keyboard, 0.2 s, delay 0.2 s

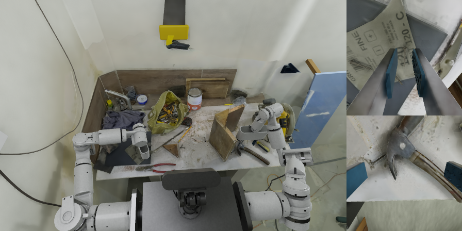R 437 1111 537, 0 100 -2, 100 0 5, 94. L -211 1152 491, -6 100 -3, 41 0 -91, 18. Camera 1203, -1 83 56, 100 2 0

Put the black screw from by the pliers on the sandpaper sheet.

L> d37 r25 w11 q6
